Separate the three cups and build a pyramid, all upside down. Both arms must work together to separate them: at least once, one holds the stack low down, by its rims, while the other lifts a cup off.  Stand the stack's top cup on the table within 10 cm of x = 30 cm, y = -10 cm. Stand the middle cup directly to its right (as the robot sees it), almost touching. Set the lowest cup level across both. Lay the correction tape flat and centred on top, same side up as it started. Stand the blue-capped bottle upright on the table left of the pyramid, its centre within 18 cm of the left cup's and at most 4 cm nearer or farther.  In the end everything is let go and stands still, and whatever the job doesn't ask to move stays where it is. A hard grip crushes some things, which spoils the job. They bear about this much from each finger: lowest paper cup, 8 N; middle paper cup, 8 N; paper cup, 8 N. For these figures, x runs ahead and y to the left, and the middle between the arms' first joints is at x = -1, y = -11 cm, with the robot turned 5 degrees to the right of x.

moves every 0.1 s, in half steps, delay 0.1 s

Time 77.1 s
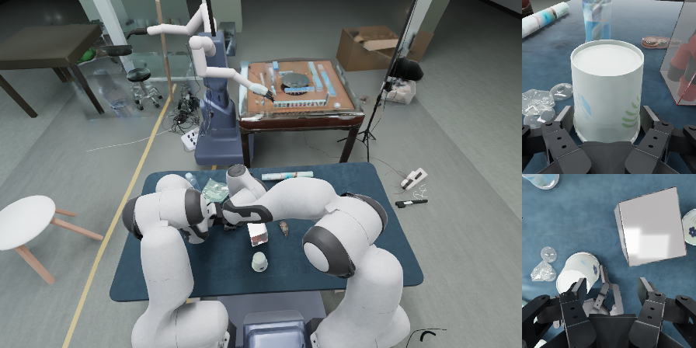C551 R474747386500600499505499400058e545626308 L469778399585547523527500404074e431642333

R486510529
R486510527
R484516535
R490514525
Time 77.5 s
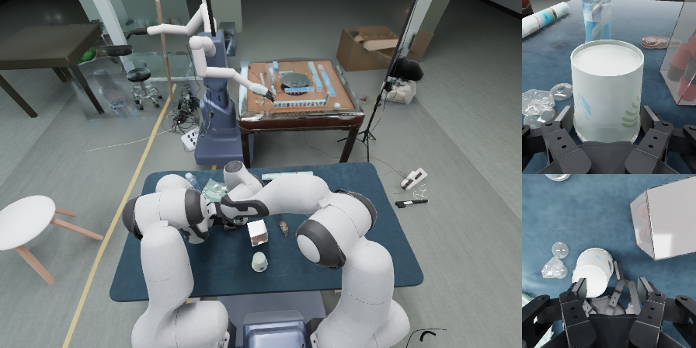C551 R471750393500600499505499400058e542631314 L469778399585547523527500404074e431642333

R491506517
R491502513
R491508515
R495510516
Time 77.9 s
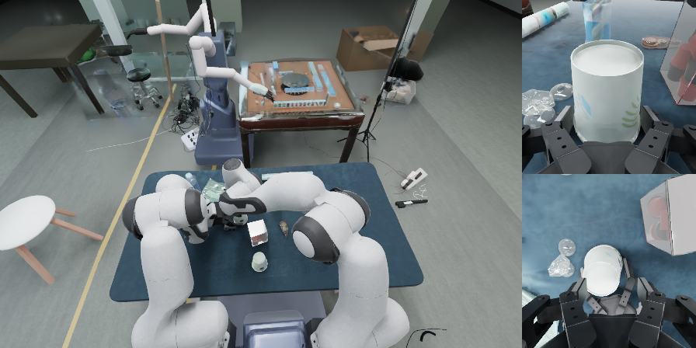C551 R470751396500600499505499400058e541634317 L469778399585547523527500404074e431642333

R495506514
R493502514
R491506513
R495506510
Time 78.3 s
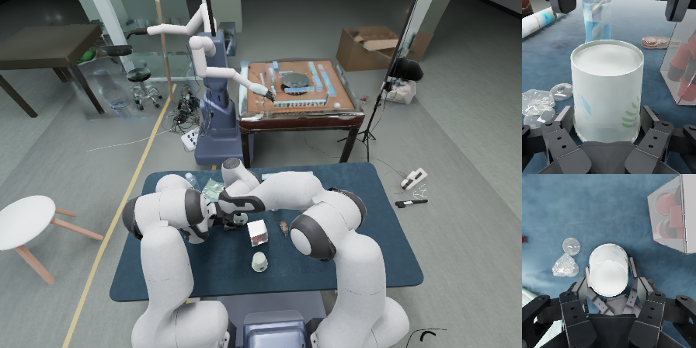C551 R469752398500600499505499400058e540636319 L469778399585547523527500404074e431642333

R498502504
hold
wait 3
R500516500
R500534500
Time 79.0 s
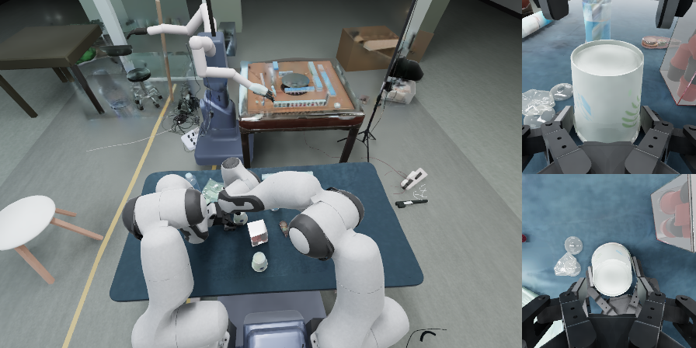C551 R468753399500600499505499400058e539638320 L469778399585547523527500404074e431642333

R500548500
R498548502
R498540502
R498540502
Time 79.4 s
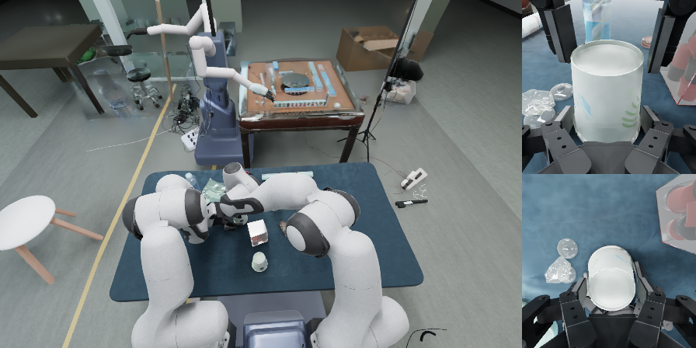C551 R469762399500600499505499400058e538641323 L469778399585547523527500404074e431642333

R498532502
R498524502
R498508502
R498504500
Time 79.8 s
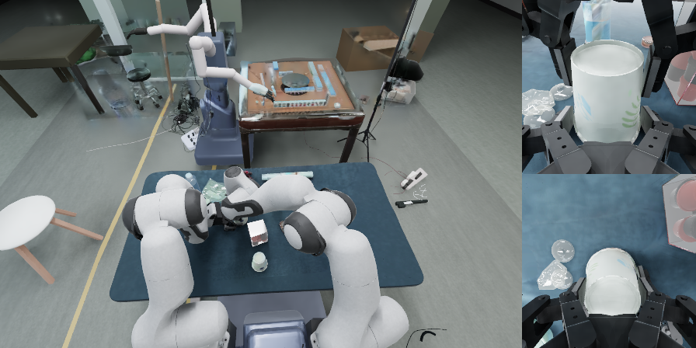C551 R469767399500600499505499400058e537643324 L469778399585548523526500404074e431642333

R498504500 L502500502500500498511
R498504500 L506500502500500498511
R498488502 L504500502500500500509
R498470502
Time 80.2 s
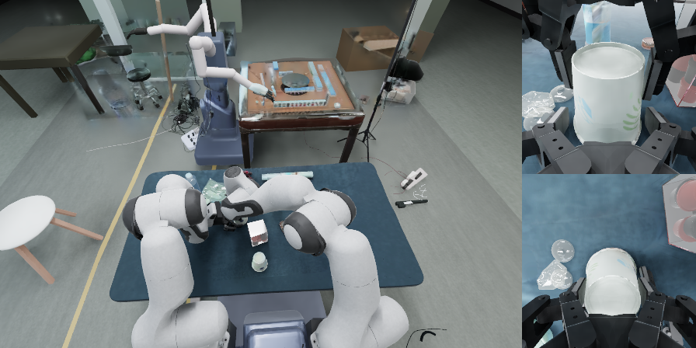C551 R469767399500600499505499400058e537642323 L470778399585547523526500404085e431642333

R498456500
R500452496
R500476496
R502496496
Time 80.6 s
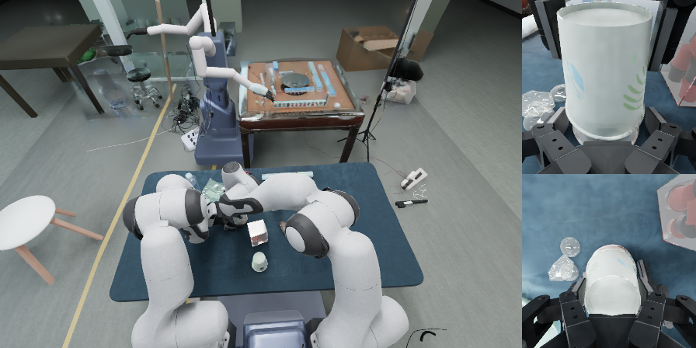C551 R468758399500600500505500400058e538640322 L470778399585547523526500404085e432642333

R500504496 L502500500500500500489
L500500500500500500489
L500500500500500500491
hold
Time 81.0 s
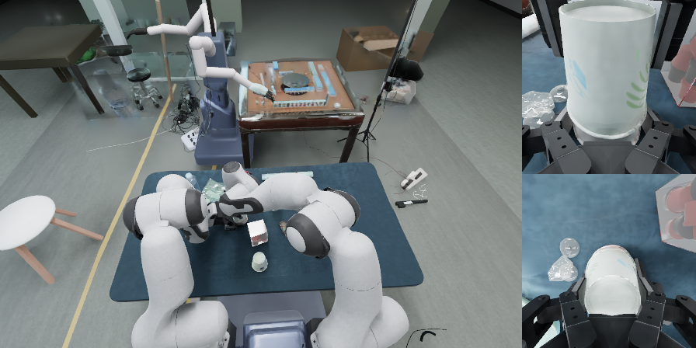C551 R468759399500600499505499400058e538639321 L470778399585547523526500404074e432642333

R500482500
R500466500
R500454498
R500460498
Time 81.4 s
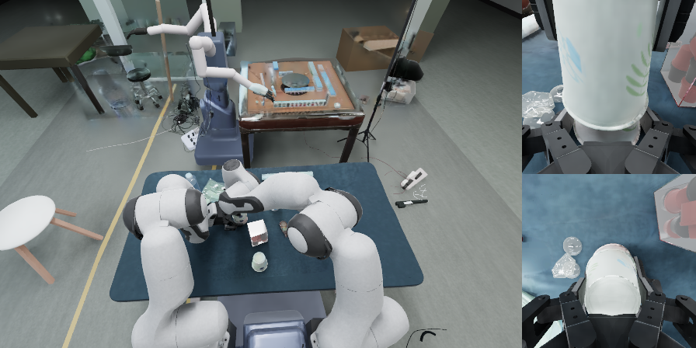C551 R468753399500600500505500400058e539637320 L470778399585547523526500404074e432642333

R500474498
R502488500
R500488500
R500486498
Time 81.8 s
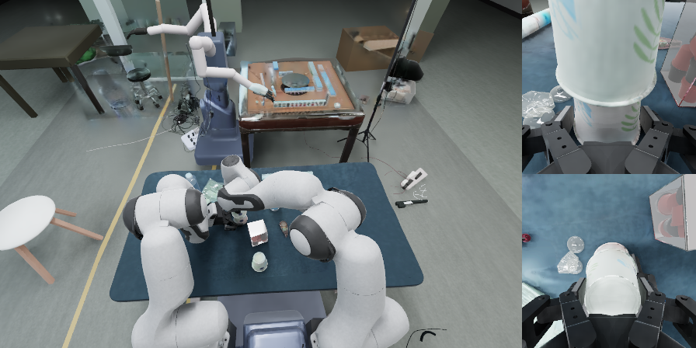C551 R468749399500600499505499400058e540635318 L470778399585547523526500404074e432642333

R500482498
R500482498
R500486500
R500486500
